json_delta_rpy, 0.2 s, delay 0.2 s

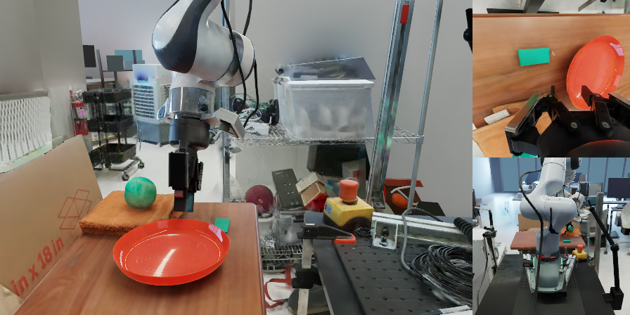R 585 -94 67, 1 41 -91, 4 91 41, 53. Camera 436 531 348, 8 -96 -28, -100 -8 0

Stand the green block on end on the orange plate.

{"arm": {"position": {"x": -5.8, "y": -6.6, "z": -1.9}, "rotation": {"roll": 1.0, "pitch": 4.0, "yaw": -7.1}, "grip": 0.62}}
